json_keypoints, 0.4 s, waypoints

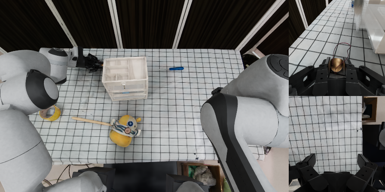R 333 -247 317, -1 1 -100, -100 0 1, 85. L 685 314 25, 24 -81 -54, -96 -28 1, 26. Camera 156 -3 885, 37 2 -93, 9 -100 1
{"right": {"points": [333.7, -248.0, 436.6, 385.2, -246.9, 316.2, 280.3, -246.9, 317.0]}, "left": {"points": [656.7, 411.8, 89.4, 663.0, 307.9, 25.3, 707.2, 321.1, 24.9]}}

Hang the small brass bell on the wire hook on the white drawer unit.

{"left": {"points": [658.7, 410.5, 87.5, 678.4, 310.7, 23.2, 697.8, 316.6, 23.1]}}
